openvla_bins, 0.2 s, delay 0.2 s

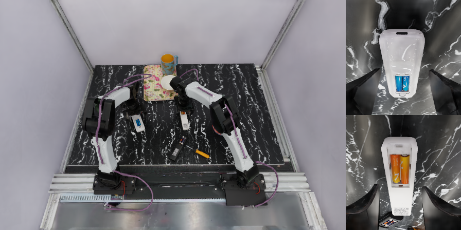R 62 -1 1079, 0 40 92, 99 -14 6, 59. L -203 19 1075, -2 41 91, 92 -34 18, 72. Camera 958, -1 -50 -86

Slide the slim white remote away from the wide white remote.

128 128 128 128 128 128 147 128 128 128 128 128 128 181
